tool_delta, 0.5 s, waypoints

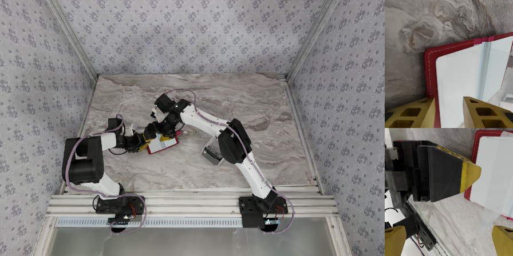R -169 853 433, -61 74 -27, 66 67 34, 77. L -218 935 452, 65 70 29, 65 -71 27, 22. Camera 955, 0 87 50, 100 0 0

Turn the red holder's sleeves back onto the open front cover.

R502527498488500507499 L495494502503499499499
